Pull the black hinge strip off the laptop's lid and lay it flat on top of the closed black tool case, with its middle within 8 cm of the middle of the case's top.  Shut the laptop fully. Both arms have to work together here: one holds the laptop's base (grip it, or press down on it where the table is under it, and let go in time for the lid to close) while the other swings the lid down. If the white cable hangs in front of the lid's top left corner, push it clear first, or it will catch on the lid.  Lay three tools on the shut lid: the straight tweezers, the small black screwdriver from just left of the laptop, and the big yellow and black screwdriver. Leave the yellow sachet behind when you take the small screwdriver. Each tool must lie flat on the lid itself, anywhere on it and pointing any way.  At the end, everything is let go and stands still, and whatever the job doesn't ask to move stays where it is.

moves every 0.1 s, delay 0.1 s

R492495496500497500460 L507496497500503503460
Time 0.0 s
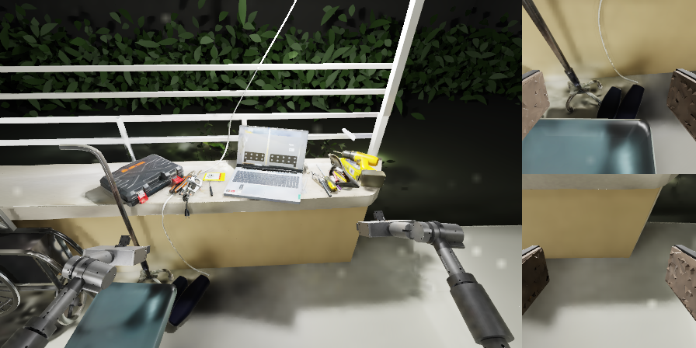C534 R601671420500568573600496503078e608631273 L389681402499568573600502499078e385632254 E500534

R481488495501493501460 L513491496500507505460
R476485493502491501460 L521488492499510508461
R475484491502491501477 L525485490499512510478
R474484491501490501491 L527484489500514510490
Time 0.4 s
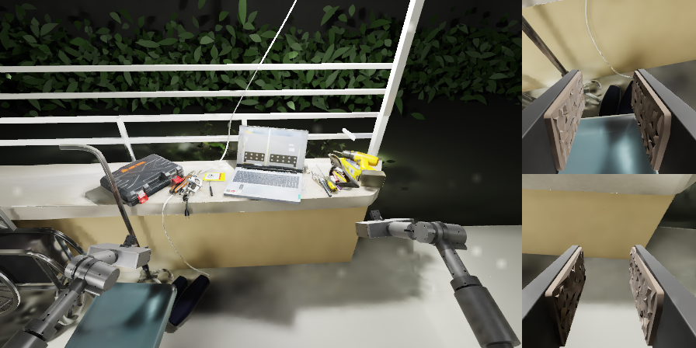C534 R594667417493567574599497512025e610631271 L396677399501569573599511488027e384632253 E500534

R474484491501490501500 L527485489500514510500
R474483491502491501500 L526485489499513511500
R473484491502490502500 L527484489499513511500
R473484491501490502500 L527484489499513510500
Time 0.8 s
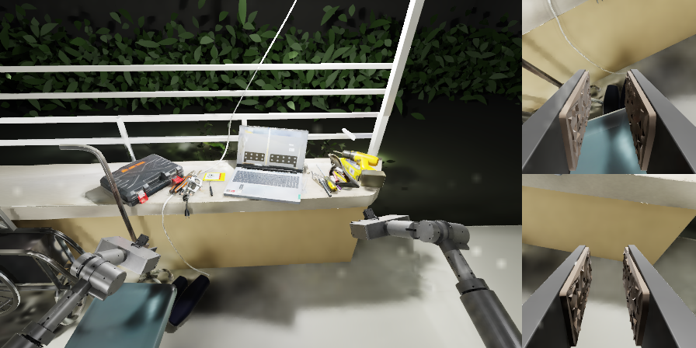C534 R584661412481566573596499526020e612631269 L408671394505570571591526468021e381631252 E500534

R474484490501491501500 L528485488499514510500
R474483490502490501500 L528484489500514511500
R474484491502490501500 L527484489500513511500
R474484491501490501500 L528485489499513510500
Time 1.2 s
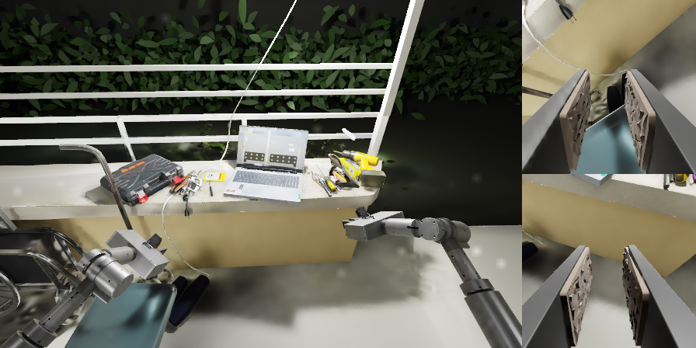C534 R572654407468564570591500542020e615631268 L421664388508572569576541449021e377630255 E500534

R473484490501490501500 L527484489499514511500
R474483490501491501500 L527484489499514511500
R473483490501491501500 L528484489499514511500
R473483491502490501500 L528484489500514510500
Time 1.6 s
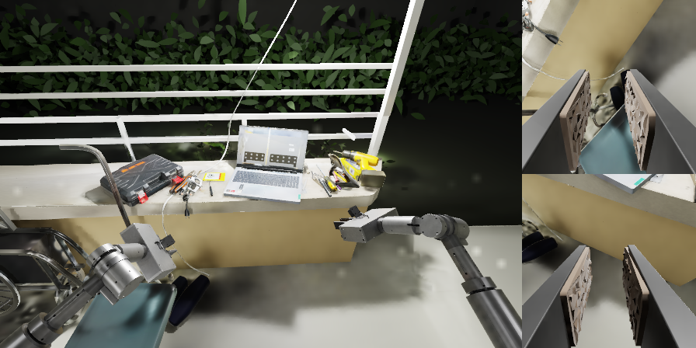C534 R563650402459564565585501552020e616630269 L431659384509574567558550436021e376629260 E500534

R474484491502490501500 L528484489500513510500
R474484490501490502500 L528484489499513511500
R473484490501490502500 L528483489499514511500
R473483490502490501500 L528484489500514511500
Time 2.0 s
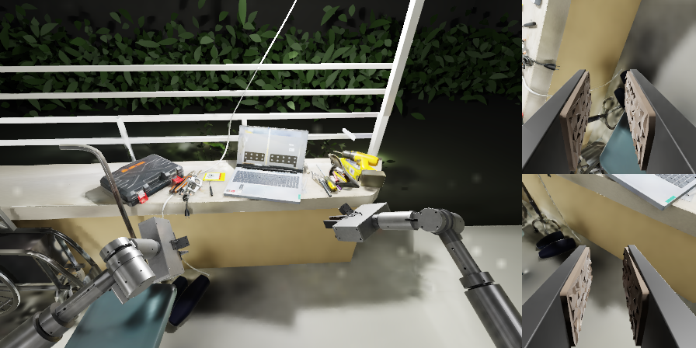C534 R553644398449562559577502564020e617630271 L442652379511576564536557426021e376628269 E500534

R474483490502490501500 L528484489500514511500
R474484490501490501500 L528484489499514510500
R475485491501491501500 L526484490499512510500
R483489495501495501500 L516490494500507506500
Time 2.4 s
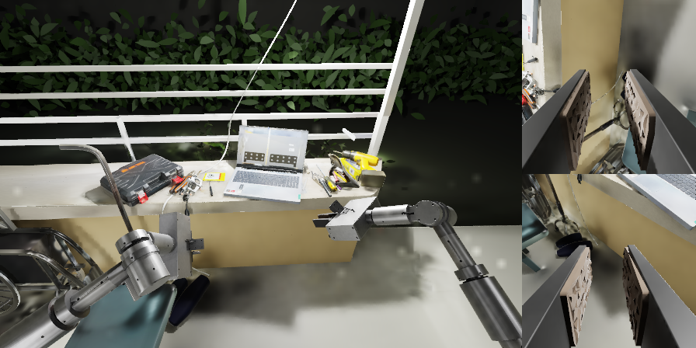C534 R541637393439560552565501576020e617629275 L455645374510579560508560420021e379626280 E500534

R487491496501496501500 L513491496500507505500
R486491495501495500500 L513492494500507506500
R486491495501495500500 L513491495500506505500
R488492496501496501500 L511494496500506504500
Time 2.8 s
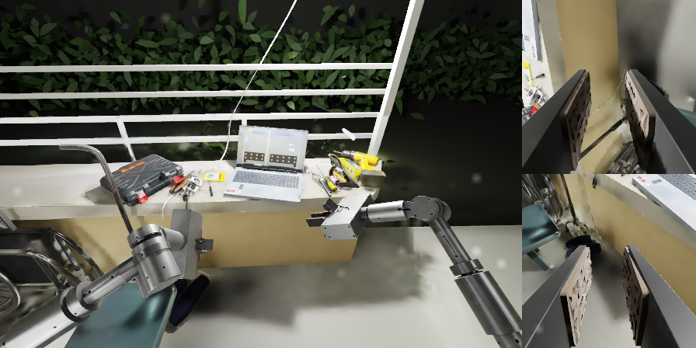C534 R536635391435559548560501580020e616629277 L461642372510580559496560420021e382624286 E500534

R493495498 L506496498500503502500
R494495499500498500500 L504498498500502502500
R493495498500497500500 L504498498
R492494498 L504498499500502502500
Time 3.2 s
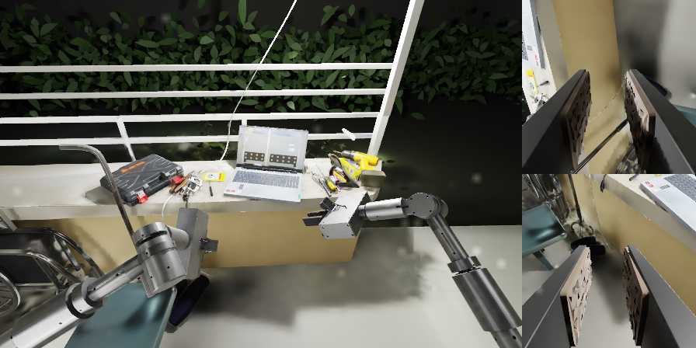C534 R534633390434559546558501582020e616628279 L463641371511580559491560420021e384624289 E500534

R494496499501498500500 L503498499
R494496499 L502498499499502501500
R494496499501498500500 L502498498
R494496498 L502498499500501502500
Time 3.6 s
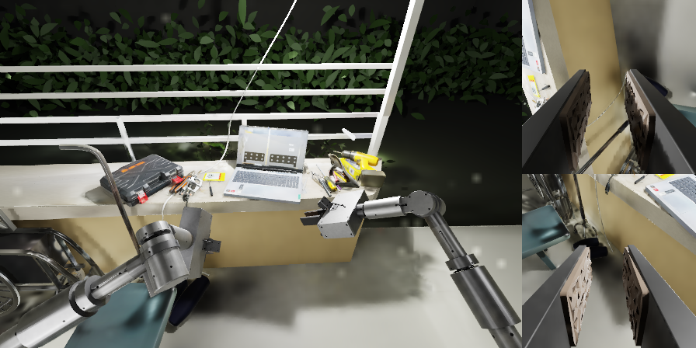C534 R532632389432558545556501583020e616628280 L465640370511581558488559420021e385623290 E500534

R495496499 L502499499
R497497500
R498498501
R498498501
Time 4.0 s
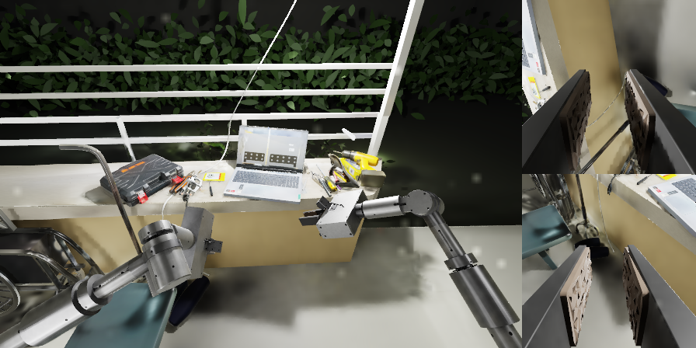C534 R531631389432558544555501584020e616628280 L466640370511581558486559420021e386623291 E500534

R499498500
R499498500
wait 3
B504497501
B507494501
B511491501
B514489500
B514488500
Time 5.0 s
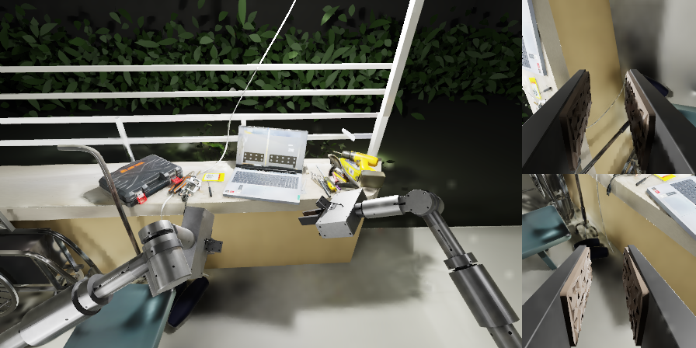C533 R531630384432558544554501584020e615627276 L465639365510581558487559420021e386622286 E500534

B515488500
B514488500
B514489500
B514489500
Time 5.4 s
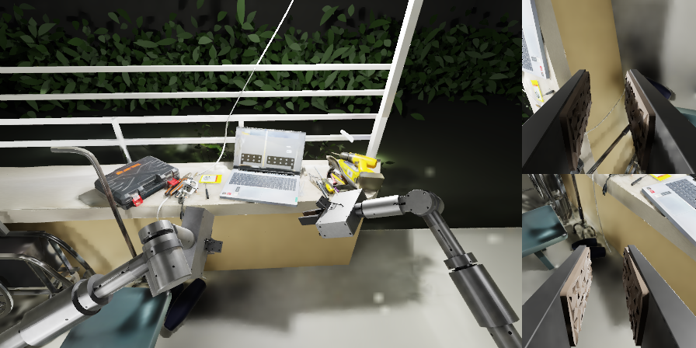C534 R533631386432558544554501584020e618628278 L468639367510581558487559420021e388623288 E500534

B514489500
B515488500
B515488500
B515488500
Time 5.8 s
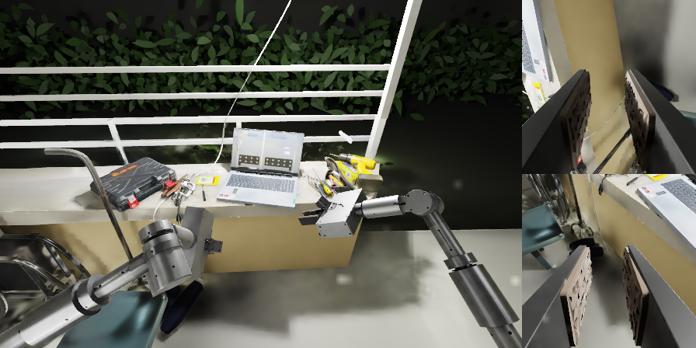C534 R531631385432558544555501584020e615628277 L465640366510581558486559420021e386623288 E500534

B514488500
B514488500
B514488500
B514488500
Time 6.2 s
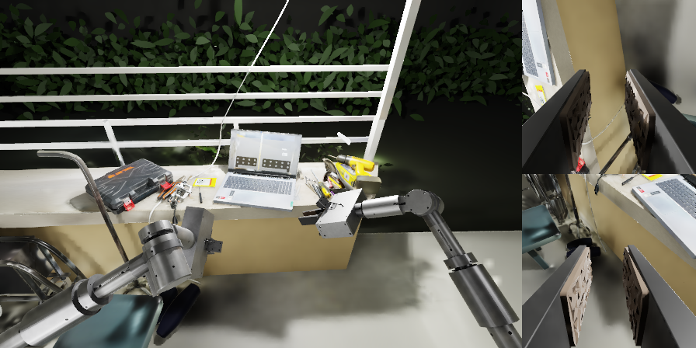C534 R532631386432558545556501583020e615628277 L466639368511581558485559421021e385622290 E500534

B515488500
B515489500
B515489500
B514489500
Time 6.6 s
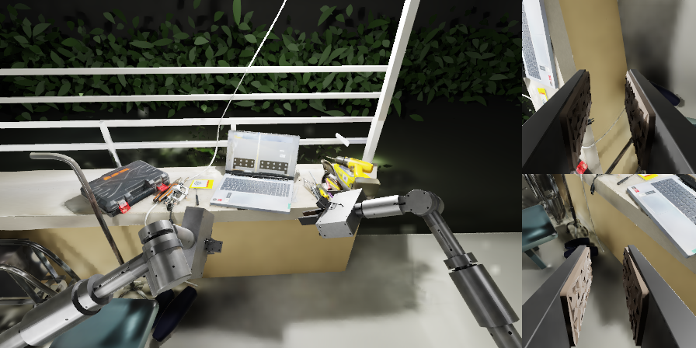C534 R529633386432558545556501583020e612630276 L463642368511581558485559421021e382625290 E500534

B514488500
B514488500
B514488500
B515488500
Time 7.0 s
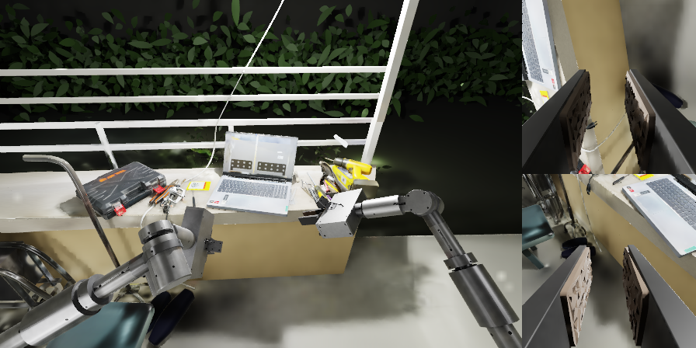C534 R531630385432558544555501584020e616627277 L466638367510581558486559420021e386622288 E500534

B515488500
B515488500
B514488500
B514489500
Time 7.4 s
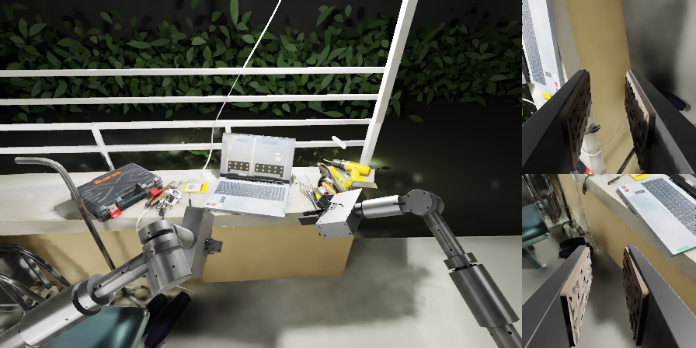C533 R531628388432558544554501584020e616625280 L466637368510581558487559420021e386620289 E500534

B514489500
B514489500
B514488500
B514488500
